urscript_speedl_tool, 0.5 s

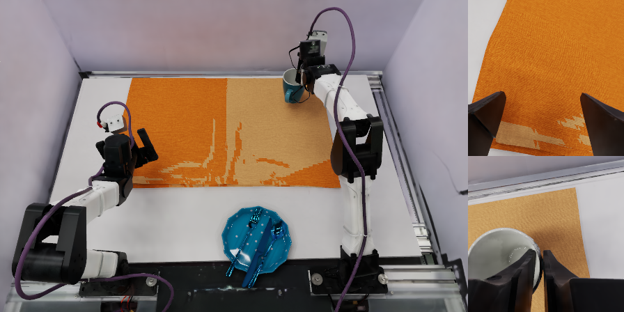R 249 824 798, 18 59 79, 98 -3 -20, 8. L -287 867 533, -12 47 87, 95 -19 24, 85. Camera 964, 1 86 51, 100 -1 0

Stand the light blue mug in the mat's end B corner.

speedl(in_tool([-0.051, 0.004, 0.037, -0.04, -0.01, 0.00]), a=5) # right
rq_move(255) # right
speedl(in_tool([0.000, 0.000, 0.000, 0.00, 0.00, 0.00]), a=5) # left
rq_move(0) # left
